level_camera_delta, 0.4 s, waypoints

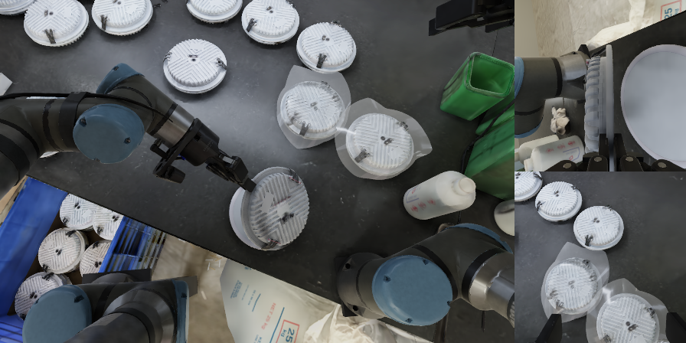R 316 320 344, -7 87 49, 99 2 12, 87. L 3 583 169, 71 57 -41, -50 82 29, 7. Camera 757, 4 95 32, 100 -4 0

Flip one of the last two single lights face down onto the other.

R500500500500500500501 L492545504502500503493
